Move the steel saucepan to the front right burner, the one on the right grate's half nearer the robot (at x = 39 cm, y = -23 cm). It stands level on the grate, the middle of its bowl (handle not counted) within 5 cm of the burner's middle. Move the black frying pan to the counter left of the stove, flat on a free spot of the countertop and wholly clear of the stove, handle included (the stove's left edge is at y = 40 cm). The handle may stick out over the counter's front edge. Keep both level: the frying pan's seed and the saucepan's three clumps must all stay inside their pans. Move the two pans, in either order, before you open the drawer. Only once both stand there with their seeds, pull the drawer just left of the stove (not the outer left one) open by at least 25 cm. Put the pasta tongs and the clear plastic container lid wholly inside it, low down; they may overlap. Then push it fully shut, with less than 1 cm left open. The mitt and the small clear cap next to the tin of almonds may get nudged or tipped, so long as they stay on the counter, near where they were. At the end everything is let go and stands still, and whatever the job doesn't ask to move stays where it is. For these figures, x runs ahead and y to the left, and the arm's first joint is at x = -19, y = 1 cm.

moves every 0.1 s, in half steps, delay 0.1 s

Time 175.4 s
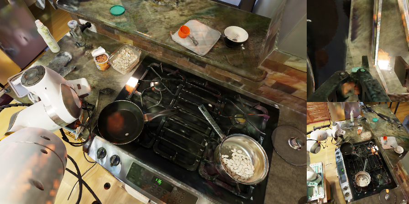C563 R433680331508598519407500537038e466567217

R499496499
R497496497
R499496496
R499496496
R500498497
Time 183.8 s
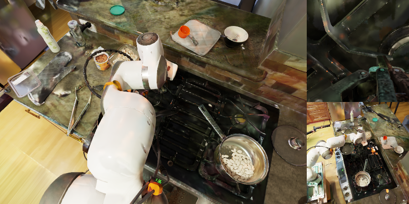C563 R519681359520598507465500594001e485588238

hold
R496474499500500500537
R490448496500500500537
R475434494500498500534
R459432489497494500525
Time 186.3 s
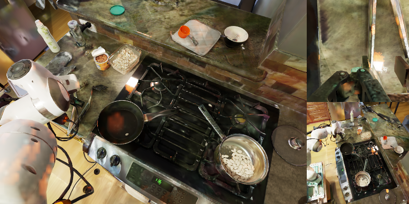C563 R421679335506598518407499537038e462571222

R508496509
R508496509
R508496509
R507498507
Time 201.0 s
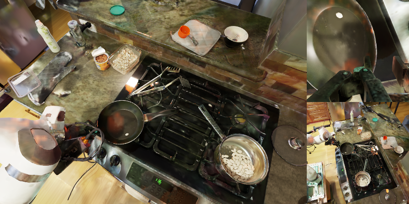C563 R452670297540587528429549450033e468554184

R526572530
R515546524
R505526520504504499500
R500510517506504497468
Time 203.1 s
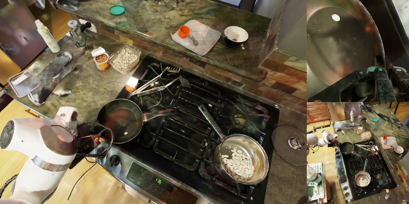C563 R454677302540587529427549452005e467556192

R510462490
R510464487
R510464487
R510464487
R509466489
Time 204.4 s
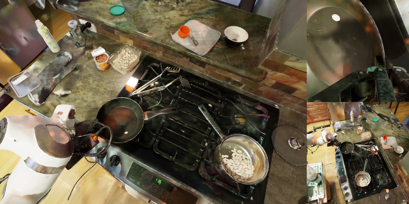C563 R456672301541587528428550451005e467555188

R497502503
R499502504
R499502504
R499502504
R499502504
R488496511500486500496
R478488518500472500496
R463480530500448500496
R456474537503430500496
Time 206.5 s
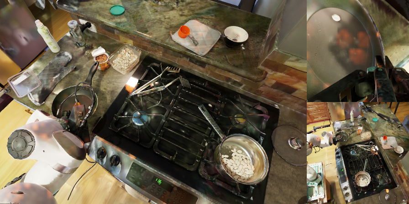C563 R422681314492588547518548414005e465559201

R484554535504488504496
R490544530506492503496
R490534524507496504496
R486526520506498506496
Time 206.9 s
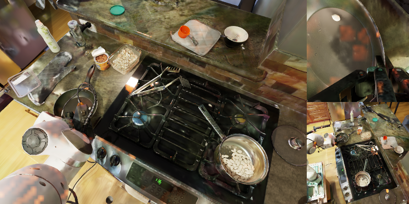C563 R422690316490588547523547415005e464562209

R483522517506500506496
R484520515504500507496
R484512515504500507496
R488508514504500507496
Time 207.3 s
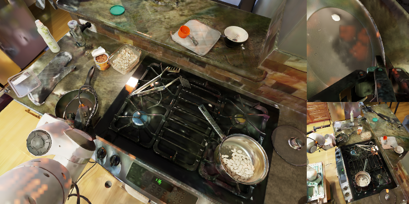C563 R421693317490588547523548415005e462564212

R488508511503502506496
R490508510503502506496
R489508508
R490508507
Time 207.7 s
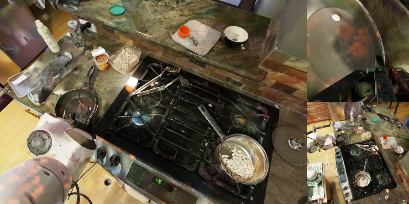C563 R421693317489587548522549416005e462564212

R491508506
R494508503
R496506501
R499506499
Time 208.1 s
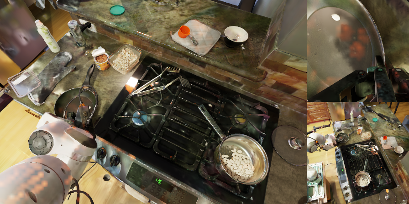C563 R420693318488586549521550416005e461565213

R500506497
R501506496
R501506496
R501506496
R501506496
R501506496
R501506496
R501506496
R501506496
R501506496
R501504496499500499530
R500504494499500499530
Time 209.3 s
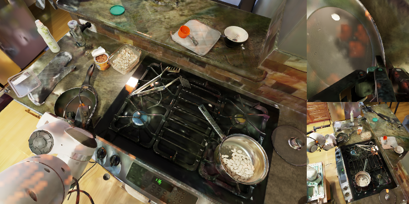C563 R420693319488586549521550416007e461565214

R501502496499500499528
R500496497500500500518
R503464489503500500509
R509442472
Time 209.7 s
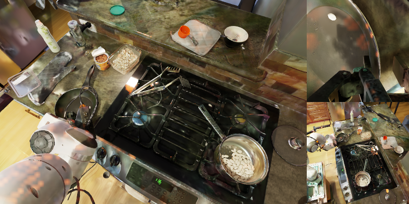C563 R419695318488587548521550416034e461565213

R515408444
R525382420501504499500
R537372386506508494500
R543372358507512493500
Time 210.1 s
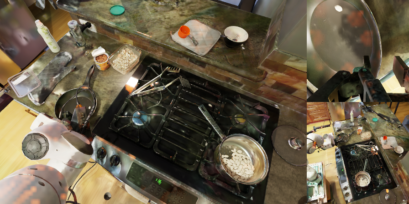C563 R418683312485585550518552416034e465560202

R545398351509516492500
R543422355511518492500
R537460380513520490500
R536488404513520487500
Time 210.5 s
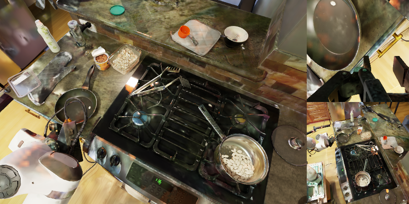C563 R418671293488583555513556418034e468554181

R529520438512518486495
R522540465512518486495
R514560492512516486500
R505572514510516487500
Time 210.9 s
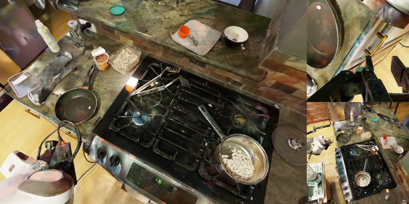C563 R420677283496581559511559420029e465554176

R487594541510520487500
R466614560510522490500
R442636575507530496500
R425650584503534500500
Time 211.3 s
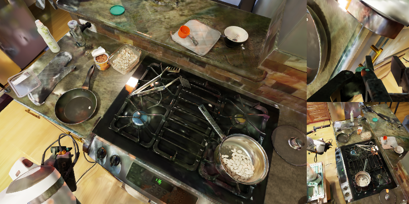C563 R418691286508577563507563422029e462558192

R408650589500544506500
R401648590500552508500
R404624582500556511500
R411602572498558513500
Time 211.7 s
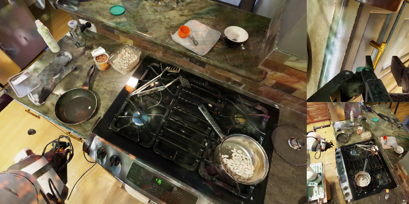C563 R405710296519577561486563424029e460570220

R433568557500550511500
R451542547501542507500
R475518535503528503500
R494502525501518499500
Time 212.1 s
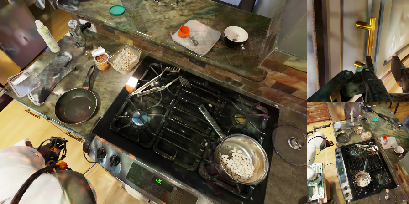C563 R394721302525580555465560428029e456583234

R505494517501510496500
R513490513503508494500
R514488509502506493500
R514488509503506492500
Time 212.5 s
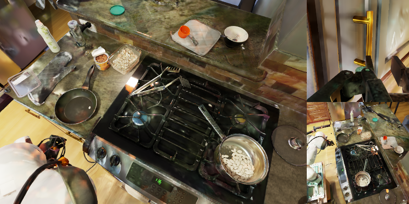C563 R394721303526580554462560429029e455585235

R510488507502504493500
R506490503
R504494501
R504494501
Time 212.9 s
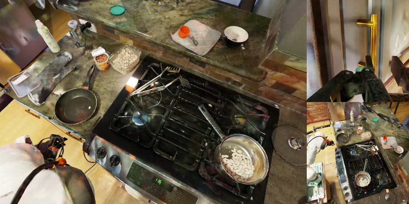C563 R395720304529579554462561431029e454585235

R504496501
R504496501
R503496500
R501496499
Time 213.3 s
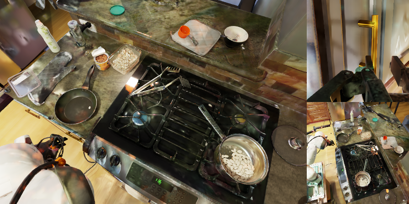C563 R395720304529579554463561430029e454585235

hold
hold
hold
hold
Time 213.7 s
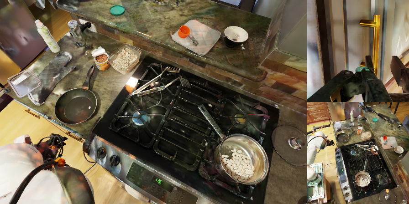C563 R395720304530579554463562430029e454585235

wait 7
R505520514
R514542529
R520568544
R522588557
R512590555
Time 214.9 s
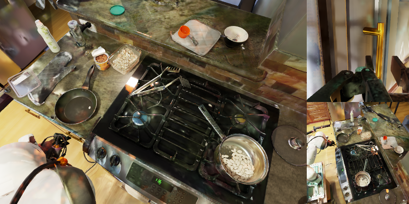C563 R400724307531578554464562431029e454587236

R501584550500498506500
R489560535501498507500
R483540525501498507500
R480528519503498506472
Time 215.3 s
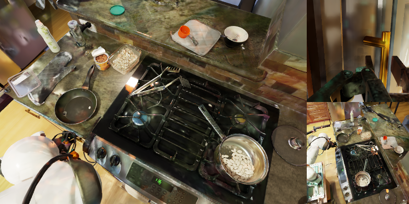C563 R403732312531579553464562430029e454593240

R483522517503498506472
R484520515503498506475
R486522514503498506484
R487518518503500506490
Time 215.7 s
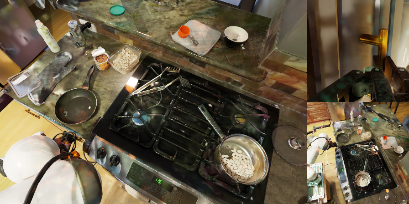C563 R402732311531579553464561429011e454593241

R487518518503500506490
R488518517503500506490
R487518518503500506490
R477518497503500506490
R466518474503500506490
R447518440503500506490
R430518404503500506490
R412518368503500506490
R399518344501500507490
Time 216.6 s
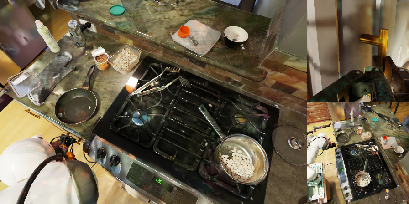C563 R398732304531578555465563430011e450592239

R394518333498500507490
R393518331498500507490
R395518334498500507490
R398518340498500507490
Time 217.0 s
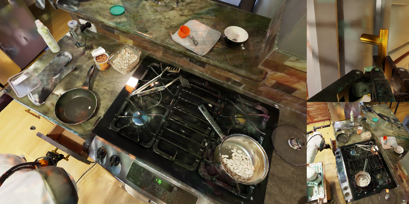C563 R385732278532577555465563431011e441590233

R401518346498500507490
R404518351497500508490
R412518368498500507490
R420518385498500507490
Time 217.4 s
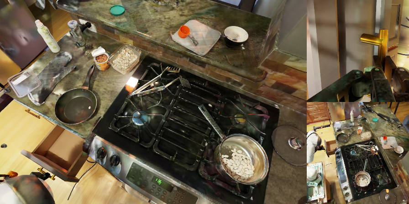C563 R374732258531577555466563431011e433590228

R434518411498500507490
R445518434498502507490
R458518460497502506490
R468518478499504504490
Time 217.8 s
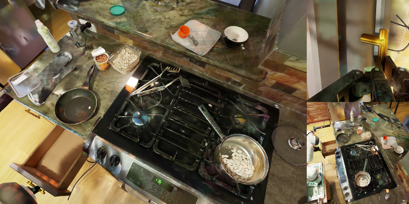C563 R370732248529578556465563430011e429590226

R473518490
R476518493
R476518493
R476518493
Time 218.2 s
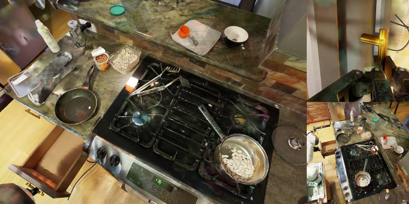C563 R369732248530578556465563431011e428591225

R476518493497502506490
R476518493497502506490
R476518493497502506490
R475518491497502506519
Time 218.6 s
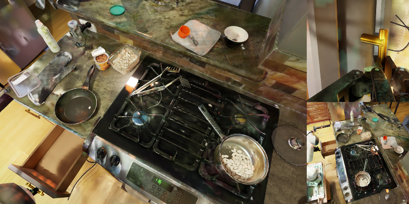C563 R370732248530577556466563431011e428591226

R475516491497502506519
R475516491497502506518
R485514495499502504509
R486490488
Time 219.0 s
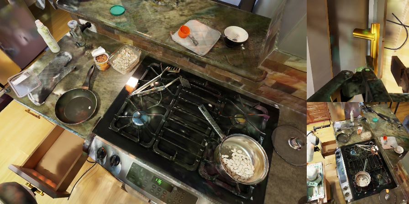C563 R367733247529578555464562430030e427592226

R483470474
R478462463496492504500
R480458456493484504500
R485468462484464507500
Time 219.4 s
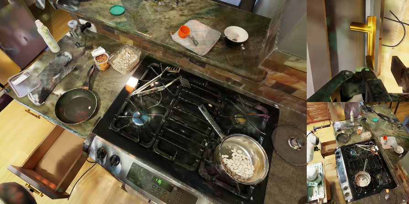C563 R362731242526580554464560429029e428592226

R499482473479446510500
R510494490474428508500
R520502498472418508500
R523502503473412504500
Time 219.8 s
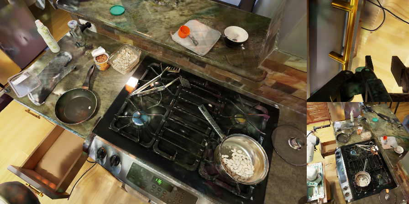C563 R356732238505588548483548414029e433589228

R523498503476410501500
R520482509484416501500
R517468512493424501500
R514440520506436506500
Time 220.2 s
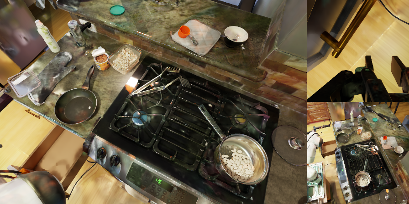C563 R355733239484593534518537409029e442587232

R512418527514446512500
R511390545525458520500
R512368561535468527500
R516364582539482532500
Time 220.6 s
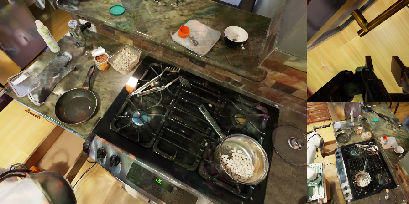C563 R351721245466587536534547419029e449582231

R518370594540492533500
R521394608539498529500
R519414618539502526500
R515444639541508519500
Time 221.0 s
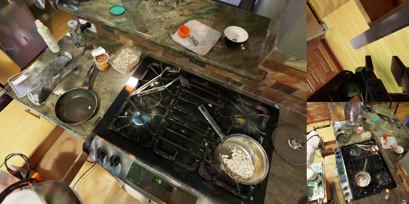C563 R349705262450570551525568431029e456577227

R506464656541510513500
R499482665539512506500
R494500672534512501500
R490510677530514493500
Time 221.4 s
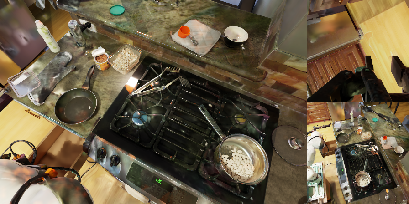C563 R349698287450554568515582445029e457580231

R483514678530516488500
R479506679527518482500
R477500678523522478500
R476482674517526475500
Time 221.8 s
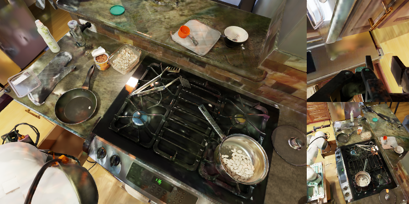C563 R347699314461547579513588455029e453589237

R474466672513530473500
R476452651510528476500
R477444631506526477500
R484454599503520483500
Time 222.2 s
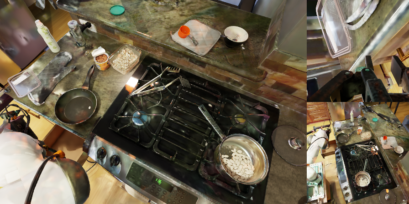C563 R344692337479546586514589456029e446598241

R489464578500516486500
R495490555499508487500
R499508540496504490500
R502518531496502490500
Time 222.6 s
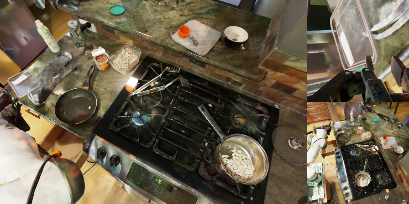C563 R342689346486547587514588454029e442603242

R501520527494500491500
R500510520496498493500
R498500513499496493500
R497494508500496494500
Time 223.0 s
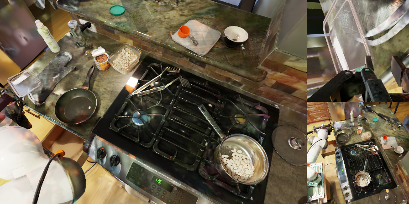C563 R342693349488550586514587452029e441607243

R497490506500496494500
R499490504500496494500
R500490503500496494500
R500490503499496496500
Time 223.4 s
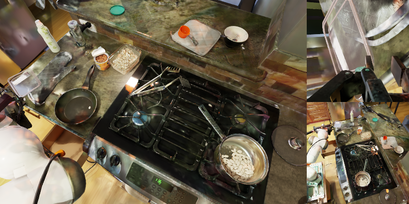C563 R342692349488550586516586452029e441608243

R500492500
R501492499
R501494499
R503494497
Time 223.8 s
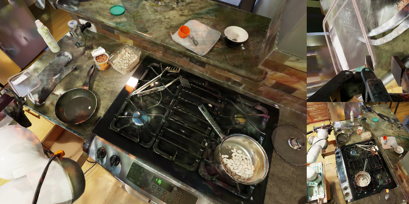C563 R342692350488551585517586452029e441607243

R503494497
R503496497
R503498497
R504502496
